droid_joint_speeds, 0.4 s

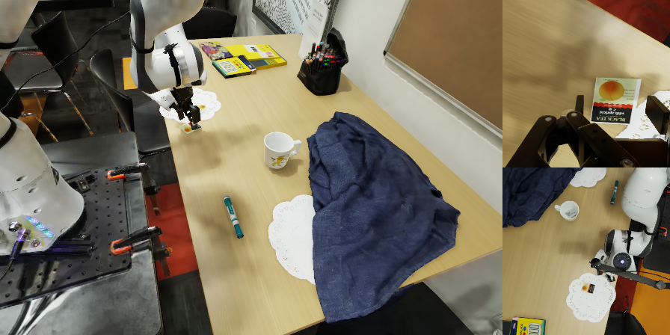R joints -2 43 35 -129 -74 156 70, 372 337 33, 9 4 -100, -43 90 0, 69. Camera 252 -468 650, 30 62 -72, 93 -36 8

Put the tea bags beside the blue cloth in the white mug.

[0.07, 0.07, -0.07, 0.06, -0.08, 0.01, 0.16, 0.22]
